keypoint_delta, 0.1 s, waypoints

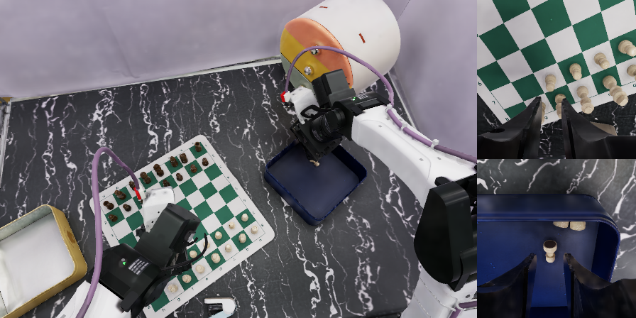R 186 703 330, -22 94 26, 75 -1 66, 29. L -133 667 76, -7 91 40, 98 0 19, 20. Camera 754, 0 92 40, 100 0 0

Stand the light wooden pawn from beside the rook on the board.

R501508498495499496501500503 L500500501505501500496501499
